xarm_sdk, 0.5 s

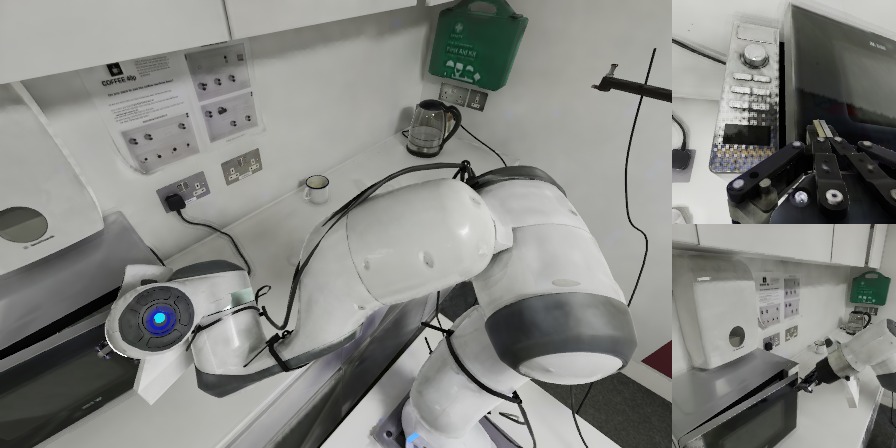R 480 402 228, 68 17 -71, -24 97 1, 0. Camera -16 332 770, 54 -51 -67, -70 -72 -1
arm.set_servo_cartesian([479.9, 402.3, 228.4, 179.1, 44.8, -166.9])
arm.set_gripper_position(0)

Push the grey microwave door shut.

arm.set_servo_cartesian([504.3, 406.2, 231.8, 179.5, 44.7, -165.1])
